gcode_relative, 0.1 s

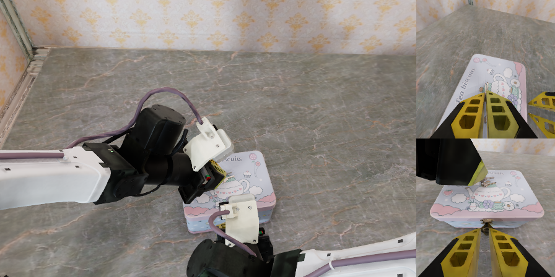R 198 -31 61, 81 19 -55, 23 -97 0, 11. L 288 -1 102, 37 -69 -62, -88 -48 0, 0. Camera -98 -19 697, 62 6 -78, 7 -100 -2

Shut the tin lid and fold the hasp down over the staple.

T1 G91 G1 X0.6 Y-0.6 Z-4.9 A0.6 B-2.6 C-0.2 S11.2
T2 G91 G1 X1.0 Y-1.0 Z1.7 A-0.6 B-0.3 C-0.2 S0.0
